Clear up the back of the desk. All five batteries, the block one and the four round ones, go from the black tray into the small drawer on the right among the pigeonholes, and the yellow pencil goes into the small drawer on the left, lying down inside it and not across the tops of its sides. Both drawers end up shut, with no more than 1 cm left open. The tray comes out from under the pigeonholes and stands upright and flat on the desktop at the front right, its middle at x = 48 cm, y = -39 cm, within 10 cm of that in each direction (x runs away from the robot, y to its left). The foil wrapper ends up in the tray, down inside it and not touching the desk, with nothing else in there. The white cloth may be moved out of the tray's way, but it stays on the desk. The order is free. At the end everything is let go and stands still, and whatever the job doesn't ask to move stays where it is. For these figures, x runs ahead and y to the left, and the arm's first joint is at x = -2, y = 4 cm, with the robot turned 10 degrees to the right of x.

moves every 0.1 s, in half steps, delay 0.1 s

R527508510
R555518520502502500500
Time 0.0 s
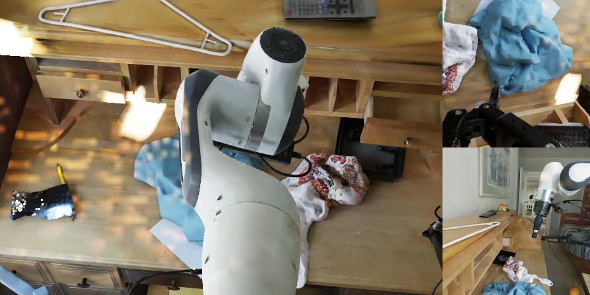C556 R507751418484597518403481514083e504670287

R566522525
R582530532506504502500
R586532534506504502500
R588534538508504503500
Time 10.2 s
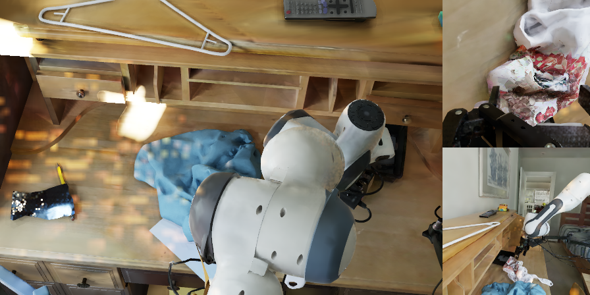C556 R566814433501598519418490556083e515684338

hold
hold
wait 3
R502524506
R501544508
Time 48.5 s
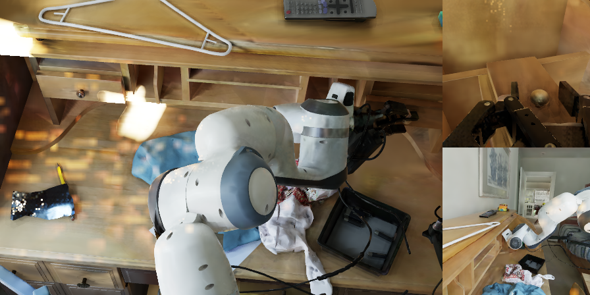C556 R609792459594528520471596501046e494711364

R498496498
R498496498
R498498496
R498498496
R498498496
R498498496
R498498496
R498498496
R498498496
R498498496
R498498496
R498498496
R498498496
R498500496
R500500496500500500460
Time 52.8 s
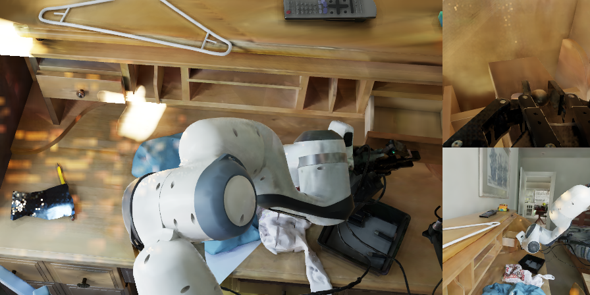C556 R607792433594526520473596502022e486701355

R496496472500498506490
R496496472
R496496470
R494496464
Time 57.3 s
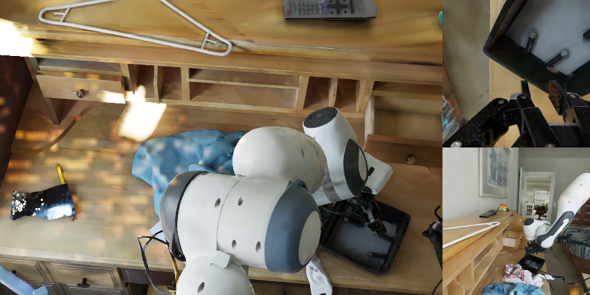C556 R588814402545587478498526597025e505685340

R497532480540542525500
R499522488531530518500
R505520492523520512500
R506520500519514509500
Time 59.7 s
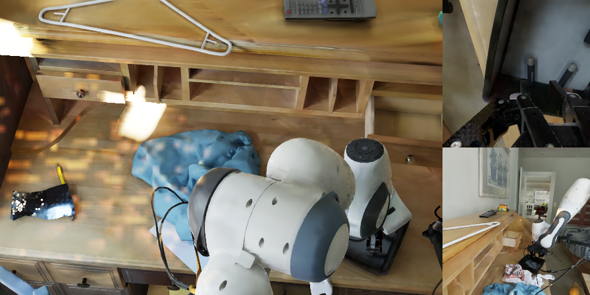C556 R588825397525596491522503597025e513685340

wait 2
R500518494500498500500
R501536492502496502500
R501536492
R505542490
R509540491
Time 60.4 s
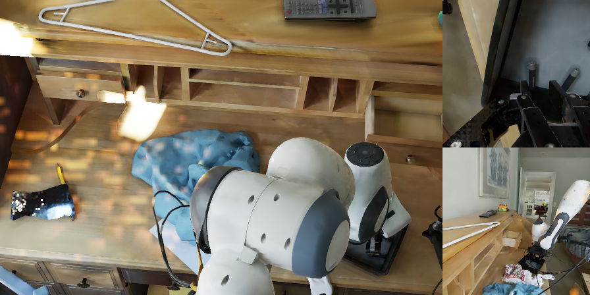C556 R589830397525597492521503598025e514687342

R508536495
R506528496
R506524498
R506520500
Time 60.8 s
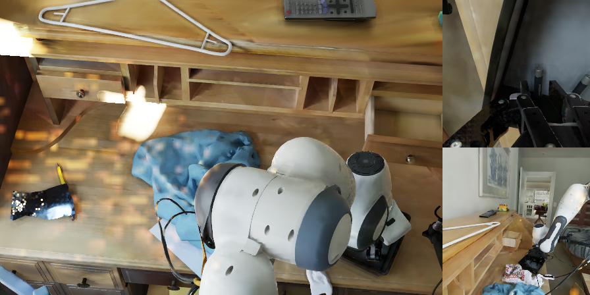C556 R589834395524597492521503598025e515689345

R508518503
R508514503
R508512503
R506512504
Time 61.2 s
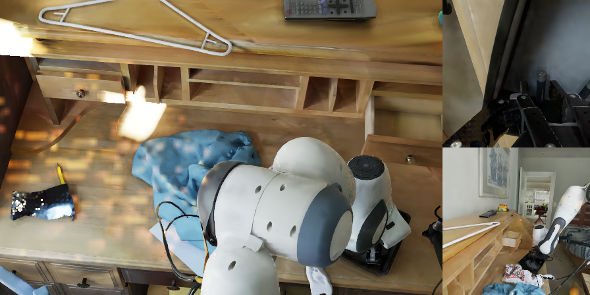C556 R590837395524597492521503598025e516691347

R506510504
R504510502
R504508500
R502506500
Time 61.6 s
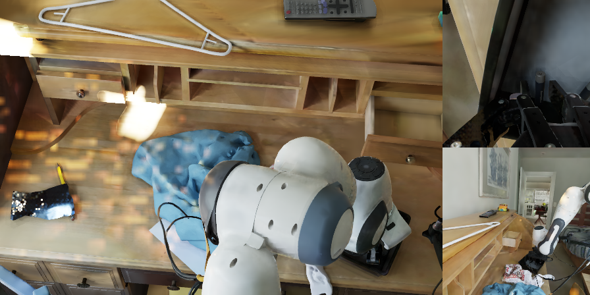C556 R590838395524597492521503598025e517691347

R502506500
R502506500
R502506500
R502506500
R500506500
R500506498
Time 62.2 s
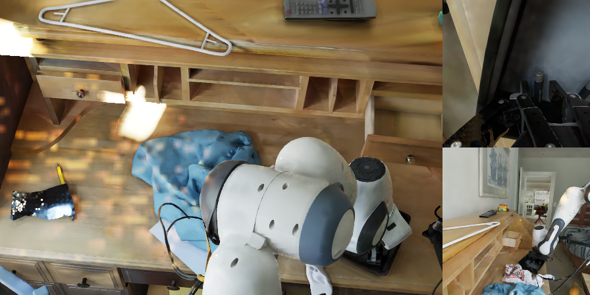C556 R591838396525597493521502598025e517691347

R500506498500498498476
R500506498500498498476
R498506496500500500479
R497506492498500500488
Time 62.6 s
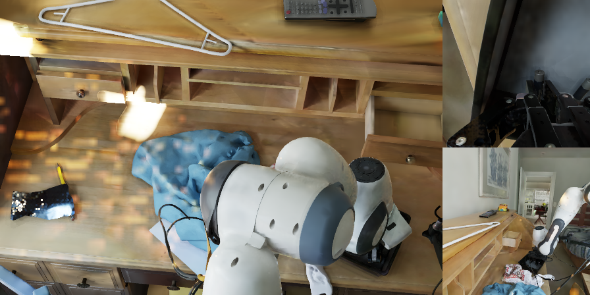C556 R591838397525597494520501598010e517692348

R497506490498500502491
R497506490498500502491
R497506490498500502491
R497506490
R497506490
R497506490
R497506490
R497506490
R497506490
R497506490
R488466497
R482426505
R480386523496486498492
R479350541498474496492
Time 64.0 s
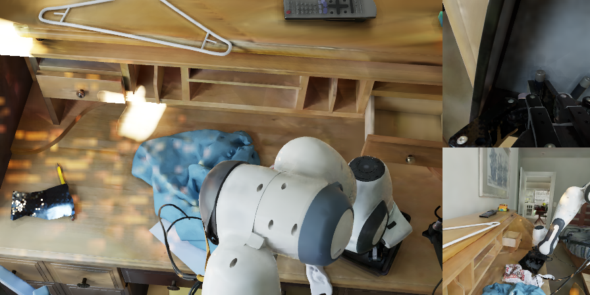C556 R591836397526596494519501598009e516690346

R482344551498462494492
R488352551498456494492
R497364550499452492492
R505372550497452490492
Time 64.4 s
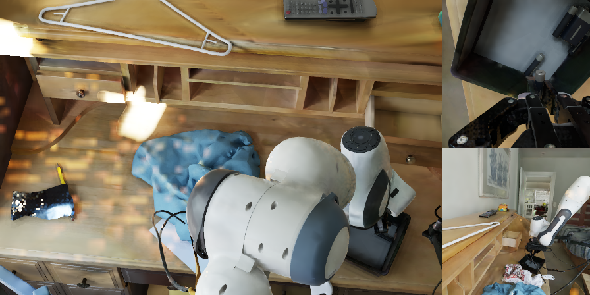C556 R591816408531595500499500600009e513683337

R506368555497452488492
R506362561495452484492
R506356563495450482492
R504354562495452482492
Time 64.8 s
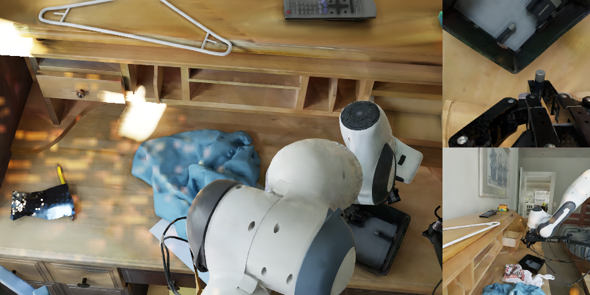C556 R593799419537592510474500597009e513679330

R506358555498452478492
R509362551500454476492
R511378545504456474492
R513390543506456474492
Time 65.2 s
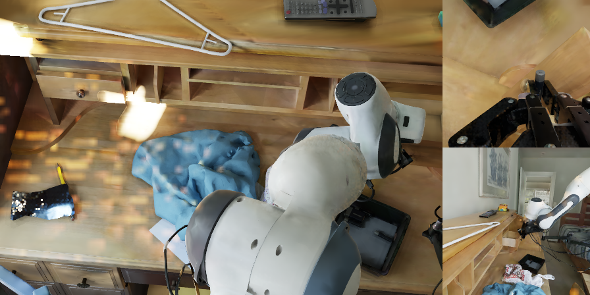C556 R595778432545587522449505586009e514676324

R521418546506454474492
R529442546504452476492
R543482549498452478492
R553514552492454477492
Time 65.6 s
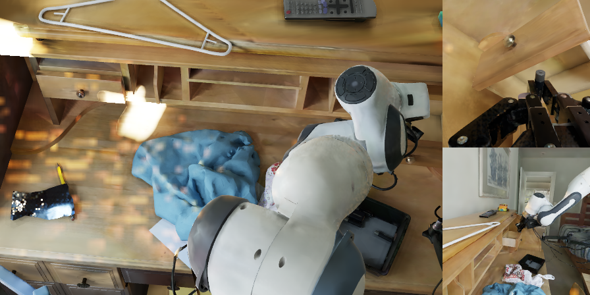C556 R597769439547581534432508573009e514676323

R543524543491468483492
R543542547489472485492
R543548551489472487492
R546552553487470489492
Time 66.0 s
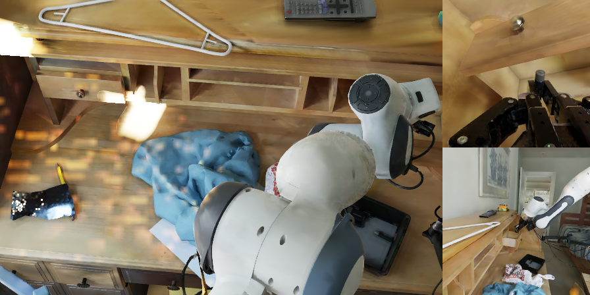C556 R602774444546579539421517559009e516680330

R551554552489474489492
R549548547491480491492
R543540543493484491492
R535528540494488494492
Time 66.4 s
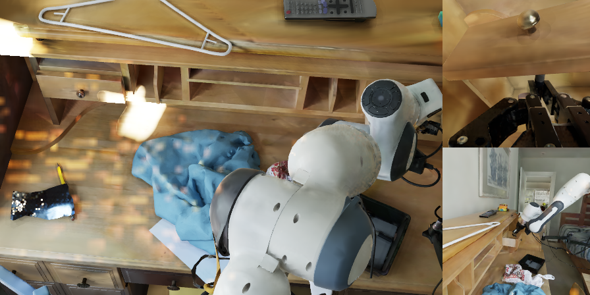C556 R608785450544581540415523547009e521686339

R524510532498490494492
R518502529500494496492
R516498525
R514496523
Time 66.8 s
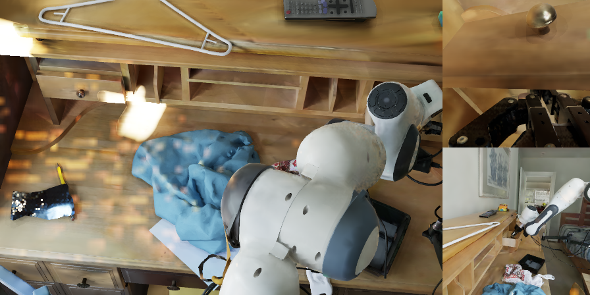C556 R612790453544581539414526543009e525690344

R515496521
R515496519
R513496519
R513496519
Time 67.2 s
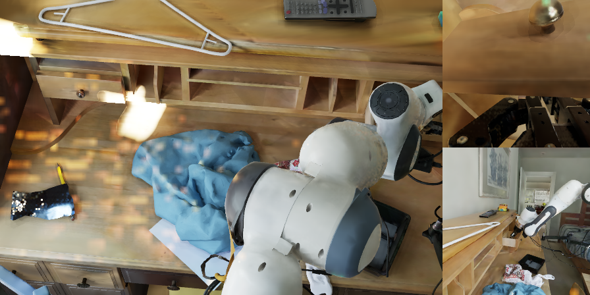C556 R613793454544581539413526543009e526692345

R511494517502498496492
R509488515
R507484513
R505480512
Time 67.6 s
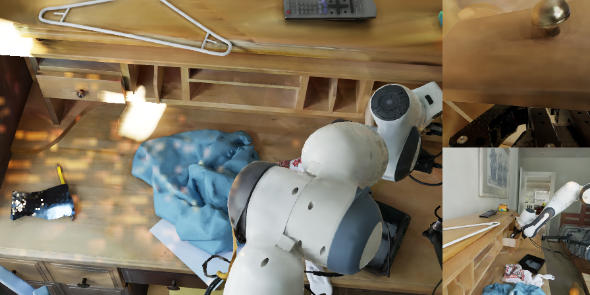C556 R614795455544581539413526543009e527694347

R503478510
R503482508
R502488504
R500494500
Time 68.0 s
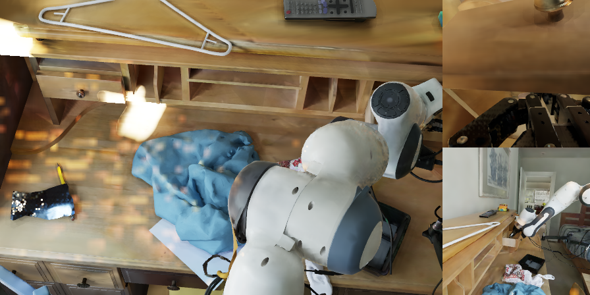C556 R615793457544580541413526543009e527694347

R498496496
R498498496
R498498496
R498498496
R498498496
R498498496
R498498496
R496498496
R496500496
R496500498
R496500498
R496500496
R496500496
R498500496
R498502496
R498502496
hold
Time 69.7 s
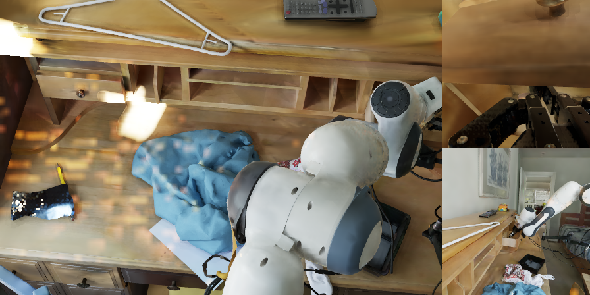C556 R615792457545580541414527543009e527694347

hold
hold
hold
hold
R500500502500498500514
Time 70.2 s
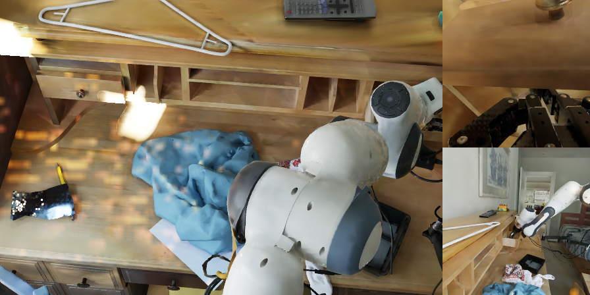C556 R615792457545580540414527543009e527694347

R500500502500498500512
R500500502500500500512
hold
hold
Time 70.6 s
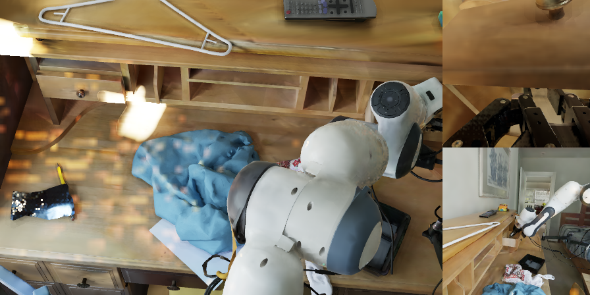C556 R615792457545580541413527542021e527694347

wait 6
R485470485500502502500
R468442470502506502500
R452416447504520504500
R439400426507534509500
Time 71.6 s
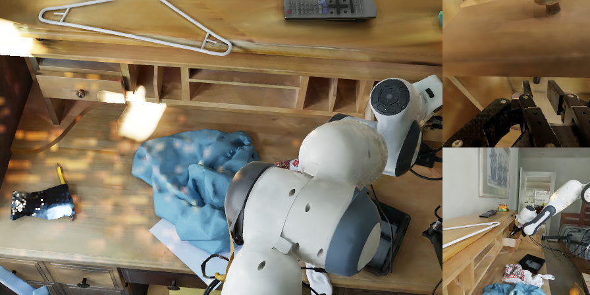C556 R613788456545580540414527543021e525691344

R436406415509546513500
R436418413511550515500
R443436418513552517500
R451448423513552517500
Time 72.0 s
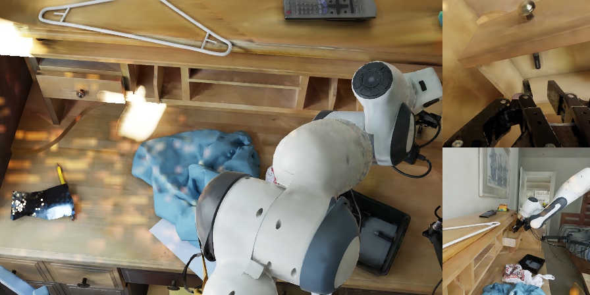C556 R606774446550580533424522561021e515682334

R459466429511552519500
R464476435509552519500
R472502442507552520500
R477522448507550520500
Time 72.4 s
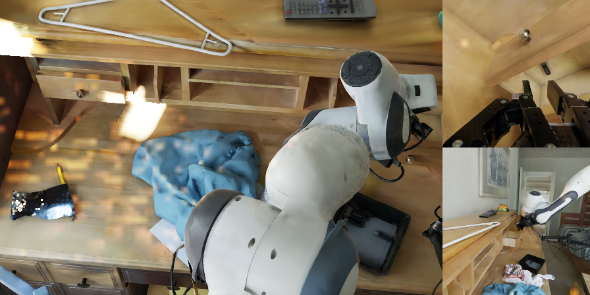C556 R600768436549584523441513579021e513677325

R485548451505550520500
R487568451505550520500
R489580453507550519508
R493586455507550517508
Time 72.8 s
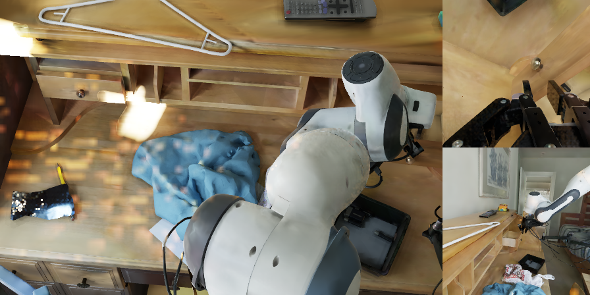C556 R597774427544589512460507591022e513676323

R498570468505540512506
R502572470503538510500
R504576470503538508500
R506574472504536506500
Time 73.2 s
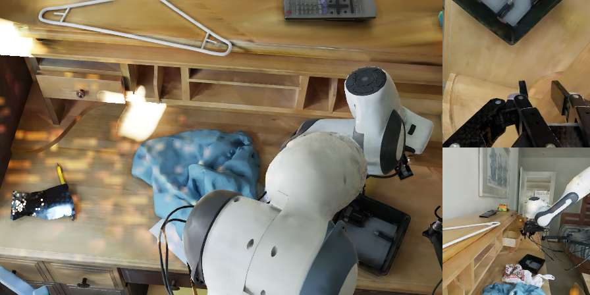C556 R595785420539592505478504598029e512677325

R504584474506540506500
R501588478508544507500
R503574488508538505500
R499580492510540503500
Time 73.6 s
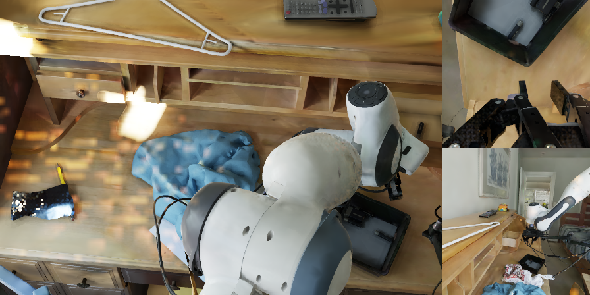C556 R594796414534594498497503600029e512679330

R494584496510542503500
R496570500510536501500
R498576500510534501500
R500576500510534501500
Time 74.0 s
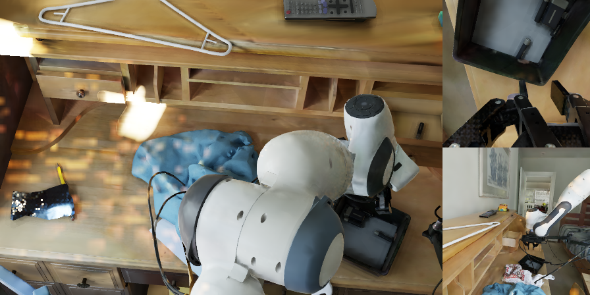C556 R591807411531595494514502599029e510682335

R502576500510534501500
R508562503508528499500
R514554505506520496500
R515548509506514496500
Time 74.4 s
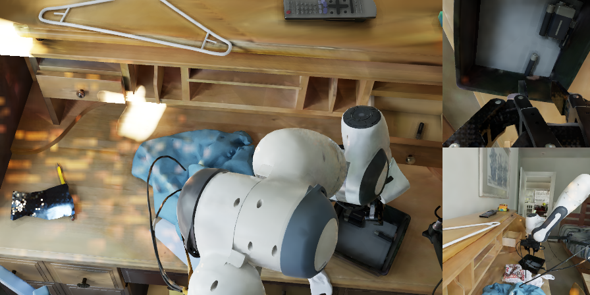C556 R589816409528596491527501596029e510685341

R517544511508512497500
R519540511508510497500
R519536511506510496500
R519532509506508496500
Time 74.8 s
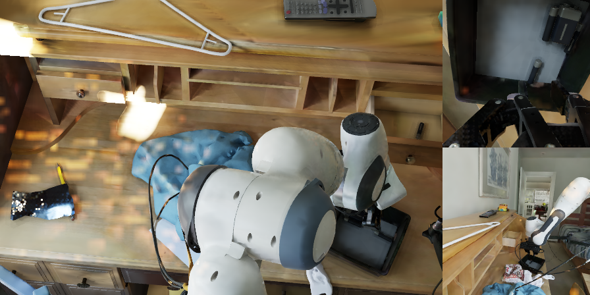C556 R589821408527596491531500595029e510687344

R517530511506508496500
R519530513506508496500
R517528513506508496500
R517522515506506496500
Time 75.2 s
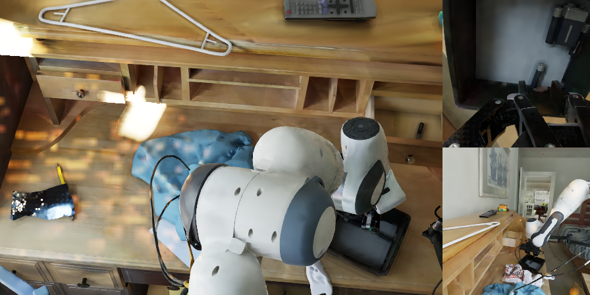C556 R589824408527596490533500594029e510689346

R517516515506506496500
R517512517506506496500
R519510517506506496500
R519508517506504496500
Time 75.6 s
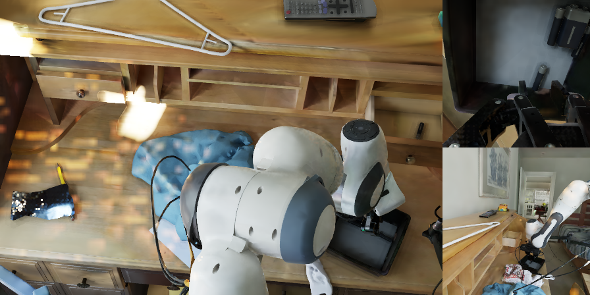C556 R589825407527596490533500594029e510690346

R517508517506504496500
R515508513504504496500
R511508509
R506506506
